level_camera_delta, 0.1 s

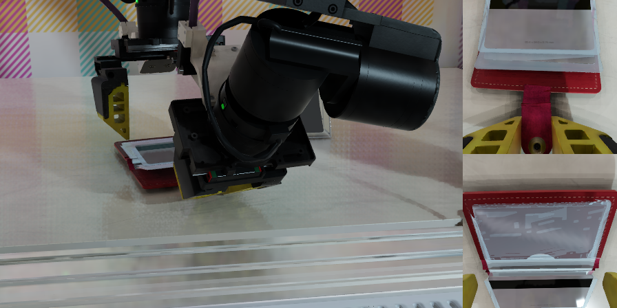R -61 159 616, 4 100 -9, 93 0 37, 92. L -15 184 505, -28 72 64, 92 1 39, 20. Camera 197, 0 30 95, 100 0 0

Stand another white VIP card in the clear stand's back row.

R501502498499501499501 L500501502501501500480
